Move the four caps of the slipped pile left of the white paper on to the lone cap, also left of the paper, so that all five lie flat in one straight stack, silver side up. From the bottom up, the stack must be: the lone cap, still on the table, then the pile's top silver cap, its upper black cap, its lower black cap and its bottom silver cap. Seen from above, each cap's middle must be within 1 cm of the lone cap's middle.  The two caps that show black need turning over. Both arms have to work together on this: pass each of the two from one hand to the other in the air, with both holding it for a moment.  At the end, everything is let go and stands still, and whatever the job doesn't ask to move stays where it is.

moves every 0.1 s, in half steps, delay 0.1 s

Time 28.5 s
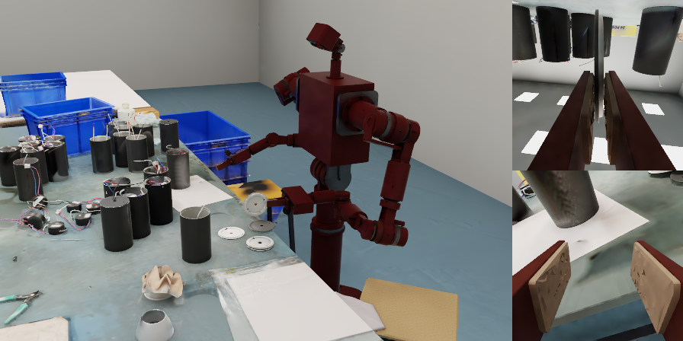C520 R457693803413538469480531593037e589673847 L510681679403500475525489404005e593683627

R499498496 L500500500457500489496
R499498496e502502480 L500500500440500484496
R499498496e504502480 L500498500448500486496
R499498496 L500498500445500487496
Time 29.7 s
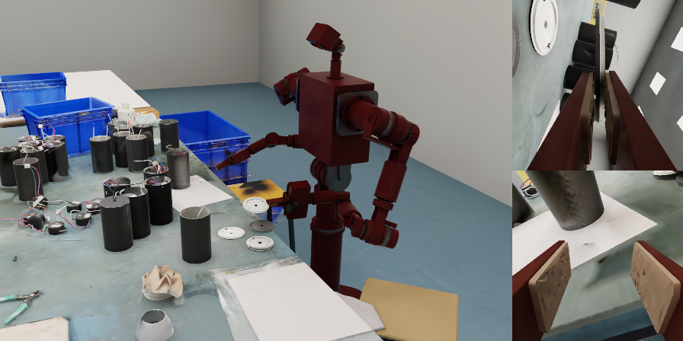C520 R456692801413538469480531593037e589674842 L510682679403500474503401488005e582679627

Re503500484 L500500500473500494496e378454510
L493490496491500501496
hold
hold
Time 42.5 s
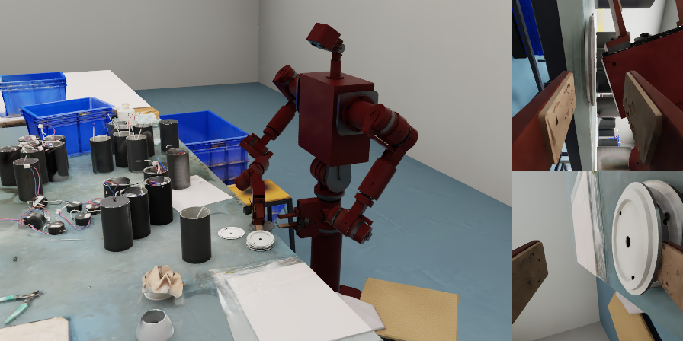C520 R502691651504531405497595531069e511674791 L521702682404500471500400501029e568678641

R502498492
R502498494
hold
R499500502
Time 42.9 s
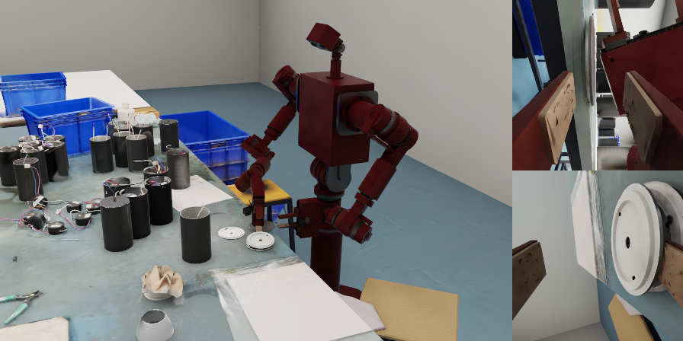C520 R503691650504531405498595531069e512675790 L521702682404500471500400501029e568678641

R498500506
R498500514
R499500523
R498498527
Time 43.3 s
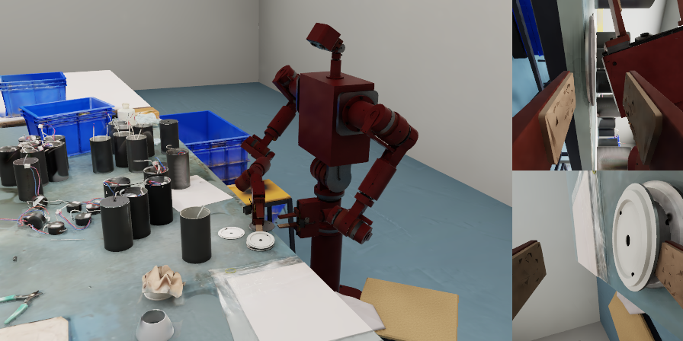C520 R503690653504530405498595530069e512676792 L521702682404500471500400501029e568678641

R498496527
R499490525502500501466
R499486525502500501466
R497484522500500500490
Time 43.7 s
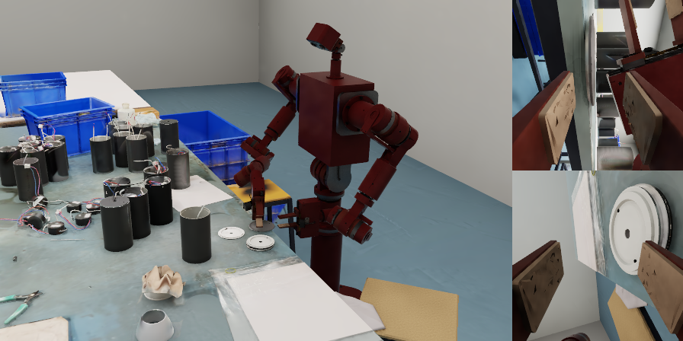C520 R503688658504531405498595531038e512678797 L521702682404500471500400501029e568678641

R497488518
R498490520496502501500
R499490525494504500500
R497492529494504500500
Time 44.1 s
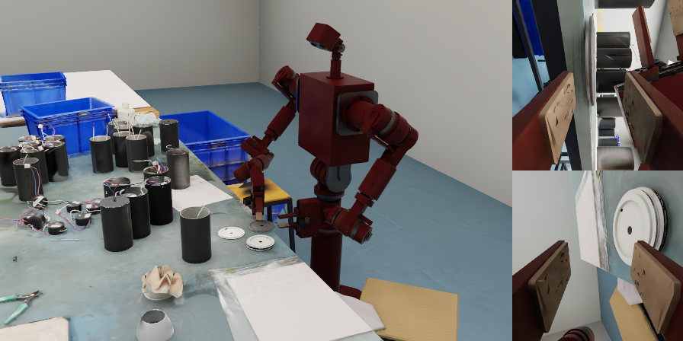C520 R503685662503529404498596529037e512680801 L521702682404500471500400501029e568678641

R497494524
R497496522494502500500
R496494526492502500500
R497494529492502498500
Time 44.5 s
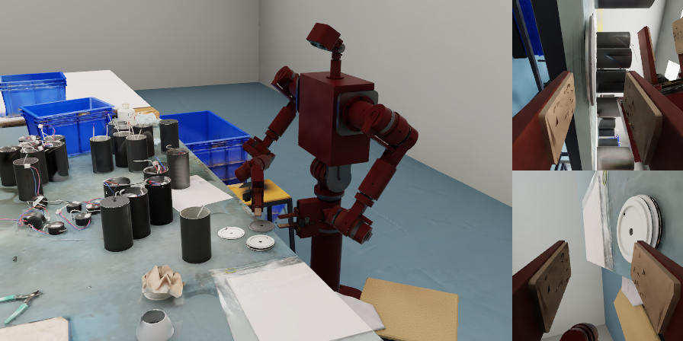C520 R502683668501524403499597524037e514682807 L521702682404500470500400501029e568678641

R497496522494504500500
R497498524494504500500
R498496527494502500500
R497498529494502500500
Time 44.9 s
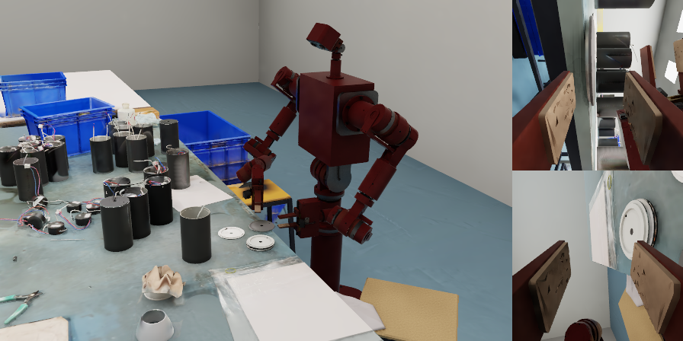C520 R502682673499518402499598518037e515684813 L521702682404500470500400501029e568678641

R497498524494502500500
R497500524494504500500
R498500527494504500500
R498500527494502498500
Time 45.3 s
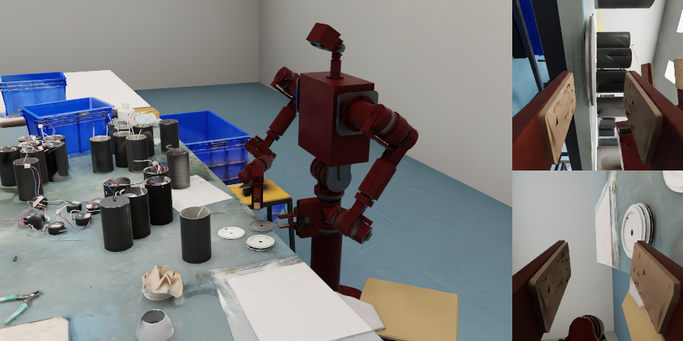C520 R501681678497513401499599514037e515685820 L521702682404500471500400501029e568678641

R498498527494502498500
R497500522494502500500
R498502520494502500500
R497500518e520508517
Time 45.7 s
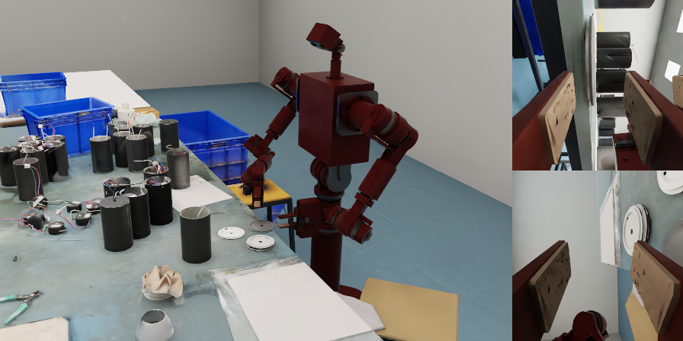C520 R501681683496509400500600509036e515686825 L521702682404500471500400501029e568678641

R497500516496502499500e528510511
R499502516
R500500515496502499500
R499500510
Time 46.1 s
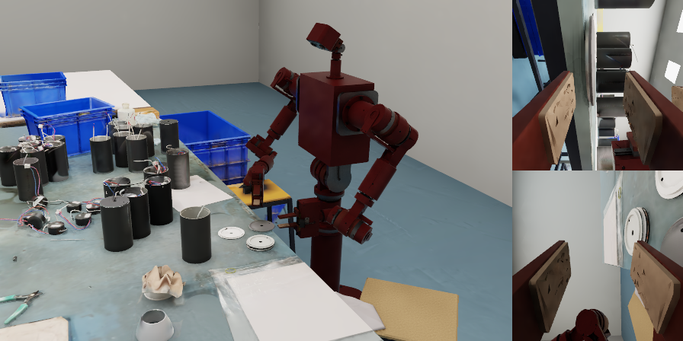C520 R501681686494506400500600506036e517687828 L521702682404500471500400501029e568678641

R500502508e524506505
R499500510497500501500e530508503
R501502511
R500500508497502497500
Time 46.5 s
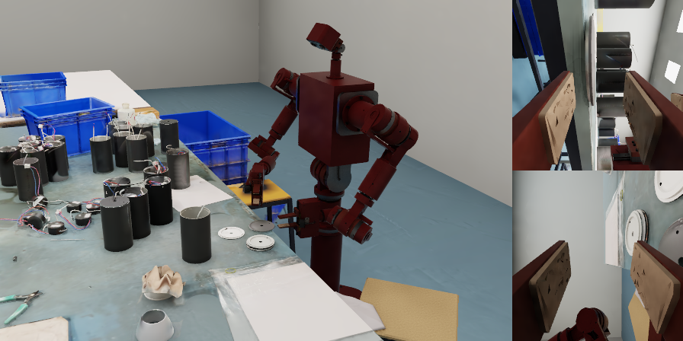C520 R501681688494504400499600504036e520688830 L521702682404500471500400501029e568678641

R498500506
R498502506
R500500506e525506501
R500500506497500501500e529506501
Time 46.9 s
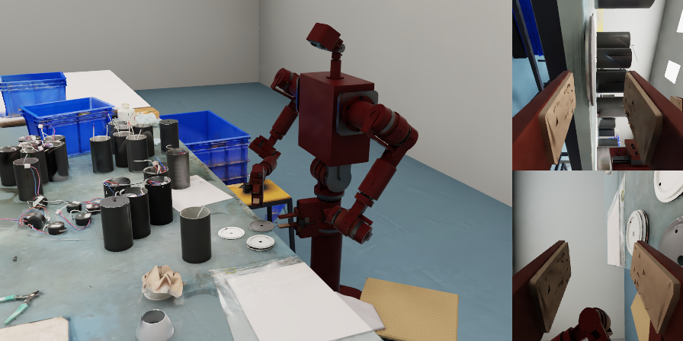C520 R500682690493504400500600504036e522688831 L521702682404500471500400501029e568678641

R500500506
R500502506
R500500506498502499500
R500500506
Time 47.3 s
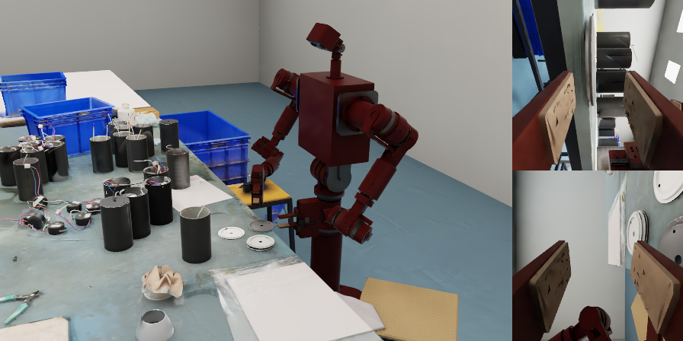C520 R501681691493502400499600502036e525689831 L521702682404500471500400501029e568678641

R501502504
R498500506
R500500506498500499500
R500500506e519504500
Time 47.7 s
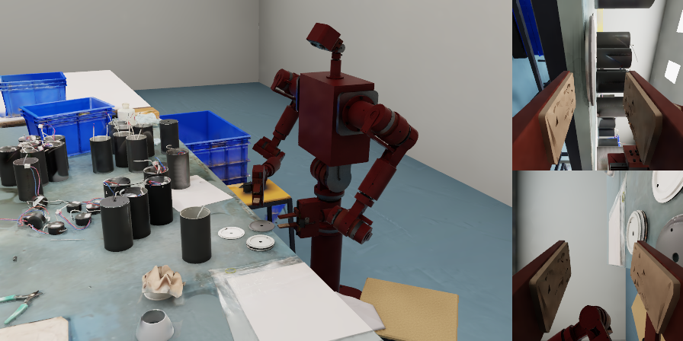C520 R500681692493501400499600501036e527689832 L521702682404500471500400501029e568678641

hold
hold
hold
hold
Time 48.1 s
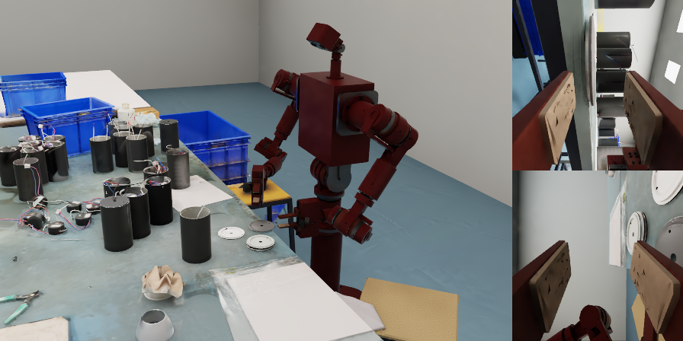C520 R500681693493501400499600501036e528689832 L521702682404500471500400501029e568678641

L490506497
L479510494
L485506495
L489502496
L489502496
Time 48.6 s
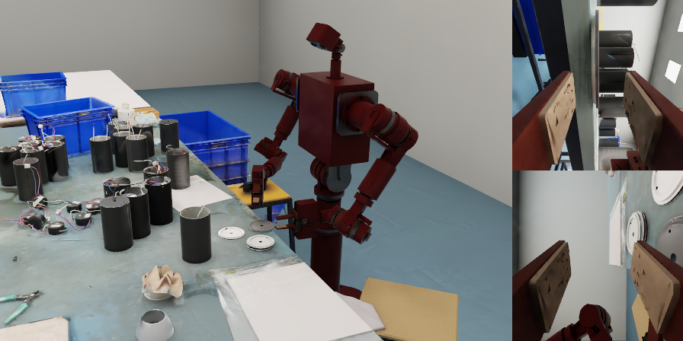C520 R500681693493501400499600501036e528689832 L519703682404500471500400500029e568677640

L487500496
L487500496
L487500496
L489500495
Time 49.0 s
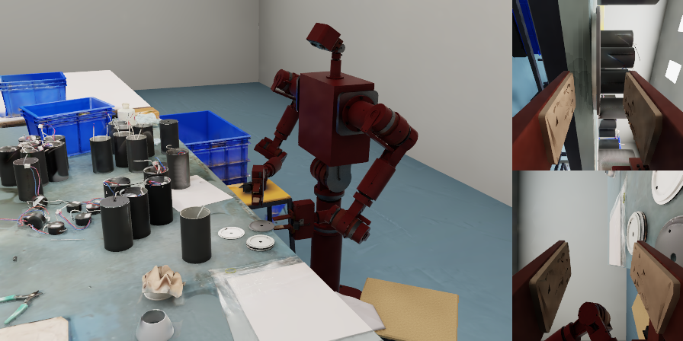C520 R500681693493501400499600501036e528689832 L516703681404500471500400500029e567676639

L492500498500500500472
L498500499500500500472
hold
hold
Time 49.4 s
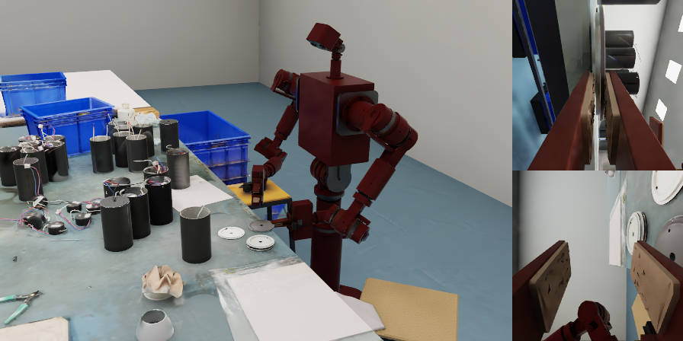C520 R500681693493501400499600501036e528689832 L515703681404500471500400500005e566676639

hold
L500490500
L500478500
L496476499515500505496
L492476498529500509496
L490478497531500509496
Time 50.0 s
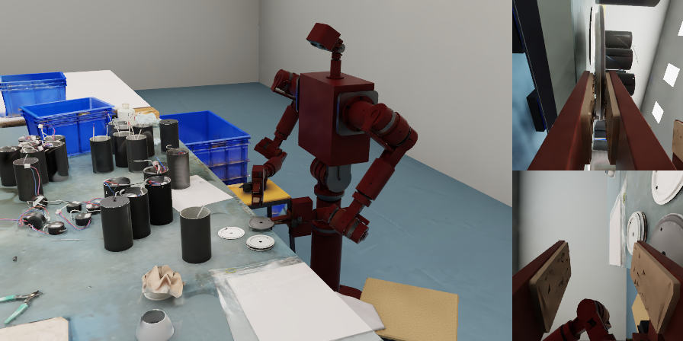C520 R500681693493501400499600501036e528689832 L514699681404501471503401489005e565675637

L490478497531500509496
L492478498531500509496
L492478498532500510496
L492478498532500510496
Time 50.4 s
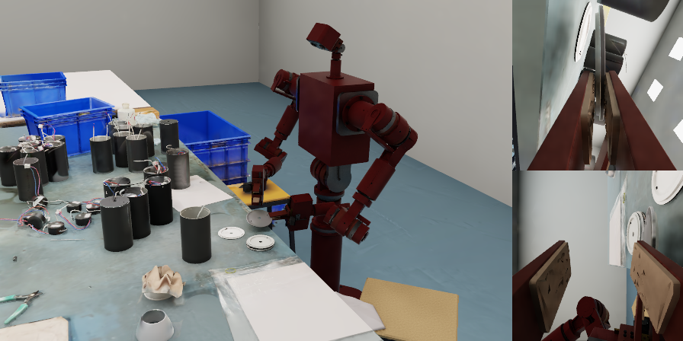C520 R500681693493501400499600501036e528689832 L512694680404500471510407466005e565675635

L492478498531500509496
L490476497531500509496
L491476495531500509496
L493478496531500509496
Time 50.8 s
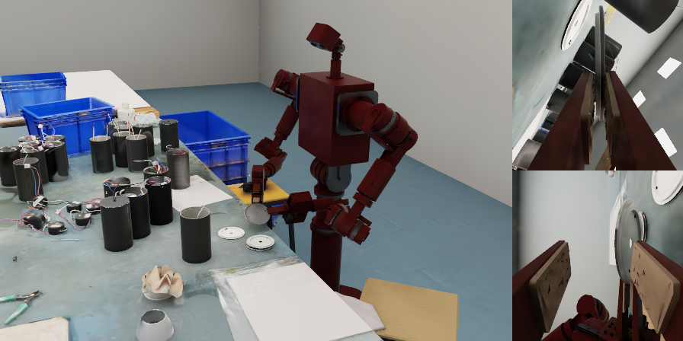C520 R500681693493501400499600501036e528689832 L510689679404500471517418445005e566674633

L492478498532500510496
L492478498532500510496
L492478498531500509496
L490478497531500509496
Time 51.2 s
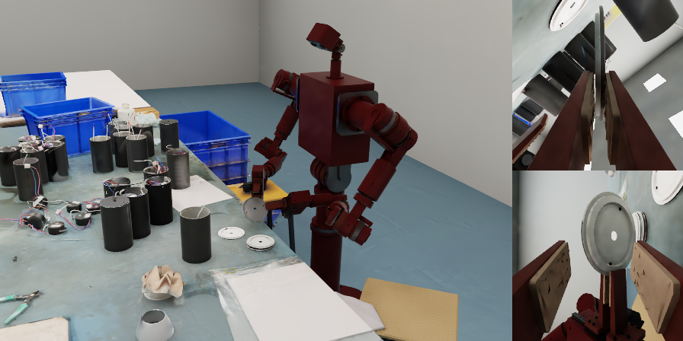C520 R500681693493501400499600501036e528689832 L509684679404500471523436427005e566674631

L490478497533500508496
L496486499556500515496
L500496500580500525496
L502502501586500527496
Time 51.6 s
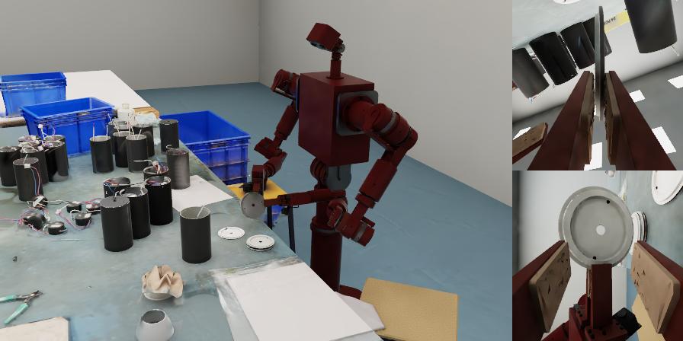C520 R500681693493501400499600501036e528689832 L507681679404500471528477407005e569675629

L501502498586500527496
L501502498587500525496
L502502501585500524496
L502500501584500526496
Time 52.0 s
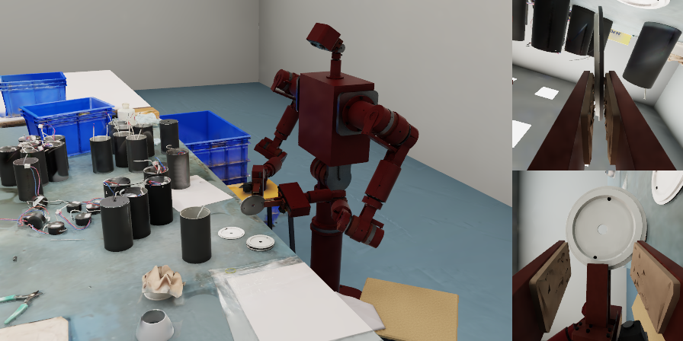C520 R500681693493501400499600501036e528689832 L507681679404500471526546415005e576678629

L500500500586500527496
L500500500587500525496
L502500501587500525496
L503502499584500526496
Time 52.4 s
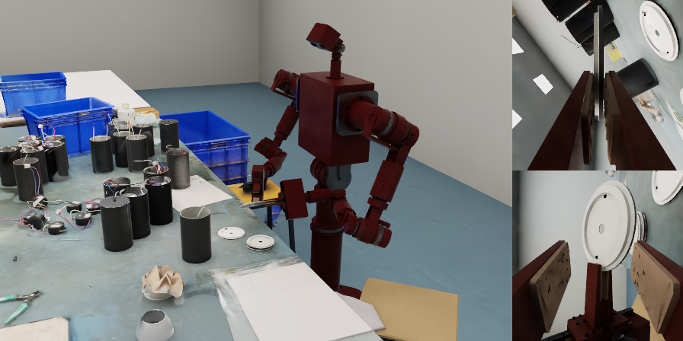C520 R500681693493501400499600501036e528689832 L507681679404500471511593464005e582680629

L501502498584500526496
L500500500548500515496
L500500500508498502496
hold
